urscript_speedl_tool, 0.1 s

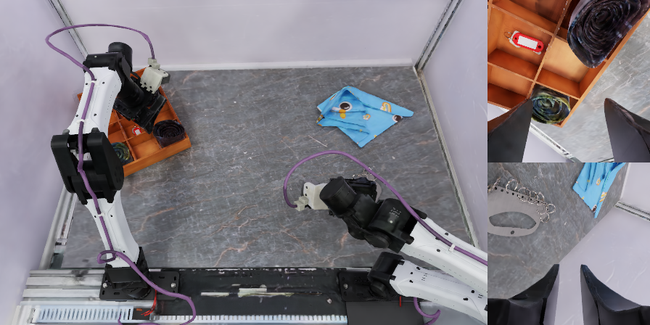R 250 781 368, 6 62 78, 8 -78 62, 22. L -324 809 589, 11 97 23, 81 5 -59, 72. Camera 955, -3 87 49, 100 4 0

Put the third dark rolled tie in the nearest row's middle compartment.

speedl(in_tool([0.000, 0.000, 0.000, 0.00, 0.00, 0.00]), a=5) # right
rq_move(191) # right
speedl(in_tool([0.063, 0.018, 0.013, -0.18, 0.03, 0.63]), a=5) # left
rq_move(41) # left
